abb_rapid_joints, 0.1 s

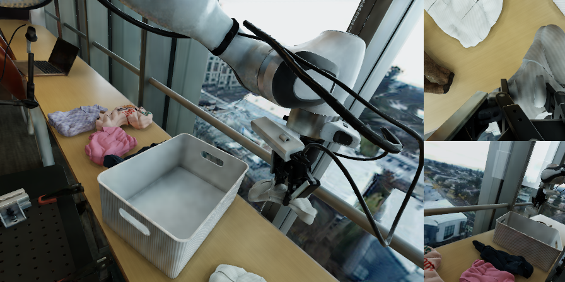R joints -12 45 -10 -68 2 115 1, 722 -263 235, 2 -9 -100, 36 93 -8, 39. Camera 304 -414 552, 61 63 -49, 78 -58 22
MoveAbsJ [-11.9,45.4,-10.5,-67.7,2.3,115.4,1.4], vmax, fine, tool0;
g_MoveTo 38.8;

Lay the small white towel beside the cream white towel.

MoveAbsJ [-14.5,48.3,-9.6,-69.0,3.8,120.7,-2.0], vmax, fine, tool0;
g_MoveTo 0.0;
